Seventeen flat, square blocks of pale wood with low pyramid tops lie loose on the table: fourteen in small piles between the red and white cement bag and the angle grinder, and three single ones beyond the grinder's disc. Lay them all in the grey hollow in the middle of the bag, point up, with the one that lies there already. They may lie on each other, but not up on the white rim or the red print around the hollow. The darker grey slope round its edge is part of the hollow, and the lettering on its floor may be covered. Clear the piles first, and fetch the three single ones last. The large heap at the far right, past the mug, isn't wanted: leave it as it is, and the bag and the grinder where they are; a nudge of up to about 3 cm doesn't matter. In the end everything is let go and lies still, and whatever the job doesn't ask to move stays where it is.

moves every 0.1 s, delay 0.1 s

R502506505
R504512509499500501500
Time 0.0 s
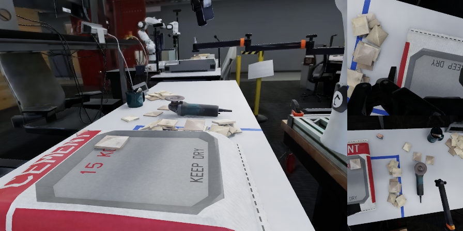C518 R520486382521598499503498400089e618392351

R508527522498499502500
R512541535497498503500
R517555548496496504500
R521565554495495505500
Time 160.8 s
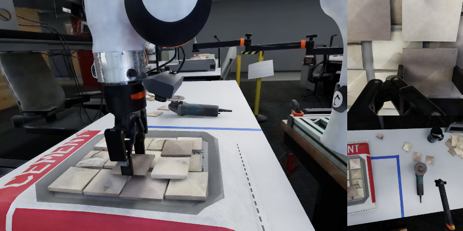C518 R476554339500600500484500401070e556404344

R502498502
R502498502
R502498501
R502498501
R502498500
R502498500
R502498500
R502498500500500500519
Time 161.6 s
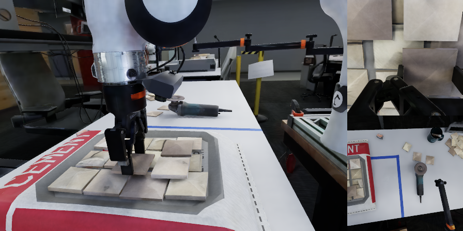C518 R476553339500600500485500401070e556404344

R502498500500500500519
R502492505500500499519
R502486510500500499512
R502480531
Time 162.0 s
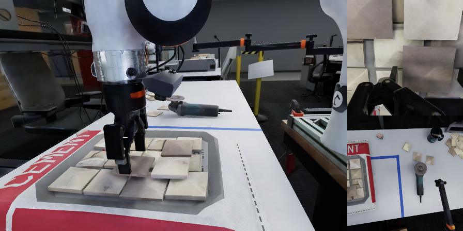C518 R475553340500600500485500401087e557403344

R501476549500501500500
R500476570500502500500
R501479584
R501483591499502500500
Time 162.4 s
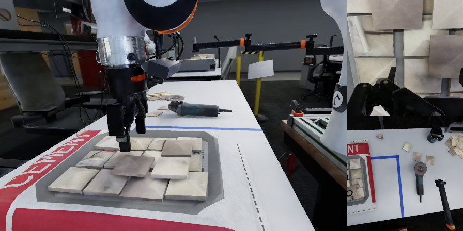C518 R474546354499600501481501402088e560401348

R501487592499502500500
R498491591499502500500
R495494589498502500500
R492497588498502500500
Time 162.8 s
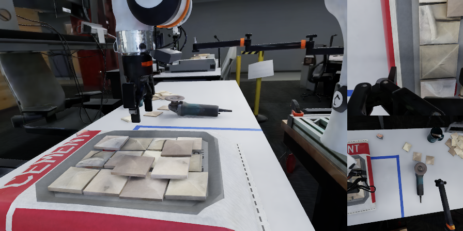C518 R475542382499600502477502403088e562400356

R489500588498503501500
R487505589498503501500
R486509590498503500500
R485512592498503500500
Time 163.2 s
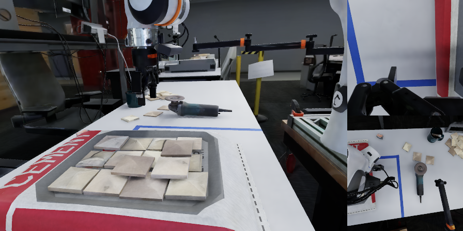C518 R475538409497600503472502404088e560402363

R484514593498503500500
R483517594498503501500
R482518594498503501500
R482521594497503501500
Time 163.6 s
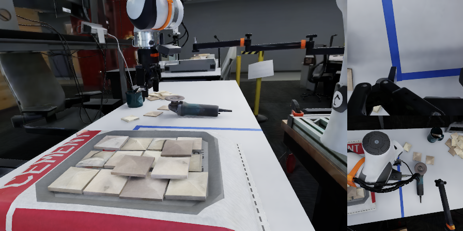C518 R475538437497600504467502406088e554408372

R481523594497503501500
R480527594497503502500
R479531594497502502500
R478536589497502502500
